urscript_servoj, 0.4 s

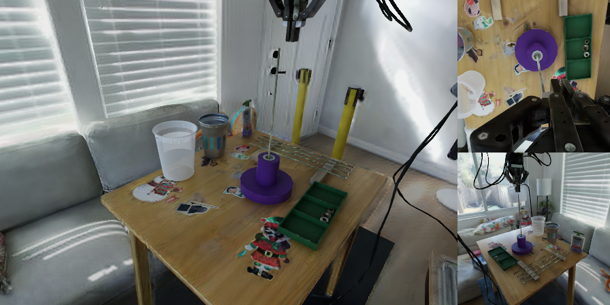R joints 144 -15 -137 -54 -12 65 -73, 547 -43 375, -1 -2 -100, -97 26 1, 7. Camera 380 534 424, 41 -77 -48, -88 -48 2
servoj([2.5200, -0.2573, -2.3868, -0.9416, -0.2101, 1.1266, -1.2761])
rq_move(234)

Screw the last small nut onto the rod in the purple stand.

servoj([2.6074, -0.3373, -2.3682, -0.8220, -0.2670, 1.0834, -1.2913])
rq_move(255)
